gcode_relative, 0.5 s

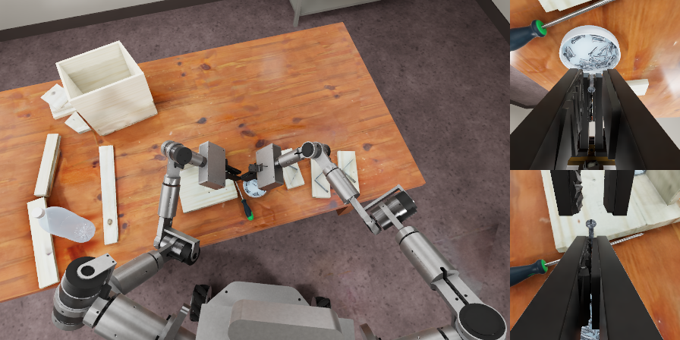R 466 112 85, -9 66 -74, 99 14 0, 1. L 463 148 109, 9 -62 -78, 99 14 0, 14. Camera 52 52 1172, 38 3 -92, 10 -100 1

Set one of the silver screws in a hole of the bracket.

T1 G91 G1 X0.0 Y0.0 Z0.0 A0.0 B0.0 C0.0 S0.0
T2 G91 G1 X0.0 Y-3.7 Z-7.0 A0.1 B0.0 C0.0 S11.8
